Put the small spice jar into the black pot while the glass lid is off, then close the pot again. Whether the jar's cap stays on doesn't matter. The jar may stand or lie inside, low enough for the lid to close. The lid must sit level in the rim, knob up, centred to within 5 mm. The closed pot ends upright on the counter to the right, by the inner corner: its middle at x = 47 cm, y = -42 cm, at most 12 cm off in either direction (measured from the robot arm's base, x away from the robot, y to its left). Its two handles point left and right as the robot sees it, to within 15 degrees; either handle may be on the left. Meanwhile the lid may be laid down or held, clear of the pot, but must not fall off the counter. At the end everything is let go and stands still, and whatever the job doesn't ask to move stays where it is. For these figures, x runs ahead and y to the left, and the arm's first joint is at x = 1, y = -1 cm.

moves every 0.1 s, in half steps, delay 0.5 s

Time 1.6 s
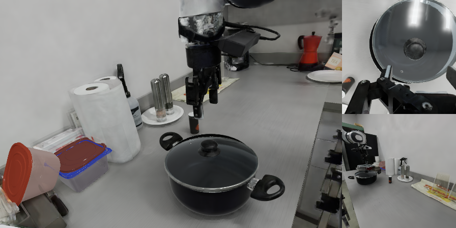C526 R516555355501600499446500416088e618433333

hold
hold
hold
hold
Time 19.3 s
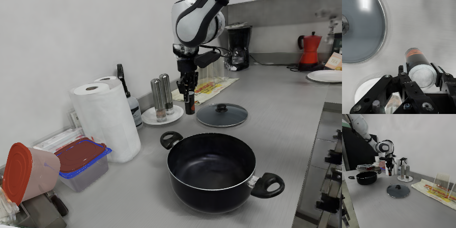C526 R510573430498600501445500417041e596457362

R536488317504516499490
R535490323504516499490
R533496327504516499490
R527526354504516501490
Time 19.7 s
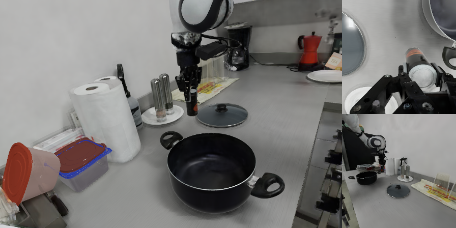C526 R511565404499600499440499420041e603445351

R524556382506514501490
R520598428506514501490
R513630463504514499490
R503632490502510498490
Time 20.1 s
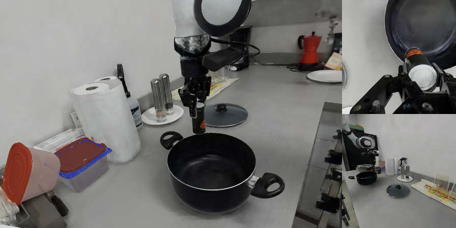C526 R513566375500600498435499424041e607439341

R495624505502508498490
R488594513504504499490
R486564512
R482542512
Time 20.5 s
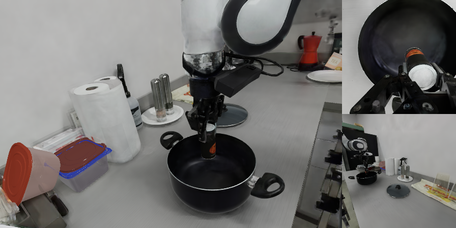C526 R517575355499600499431499428041e607438336

R480530512
R480526512
R480528512
R482522512
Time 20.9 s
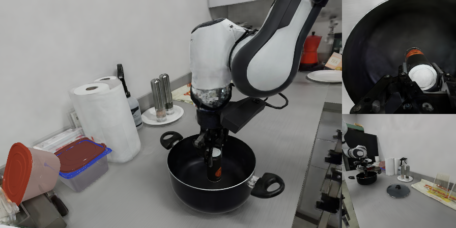C526 R519592354500600498429499430041e598444339

R482516512
R482510512
R484504512
R484504512
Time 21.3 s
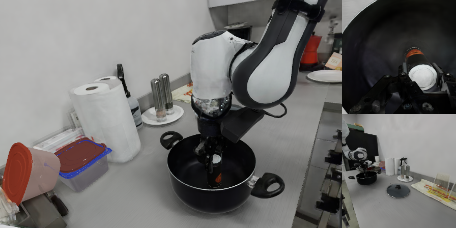C526 R519597354499600499429499430041e595446340

R487504508
R491504505
R497504504
hold
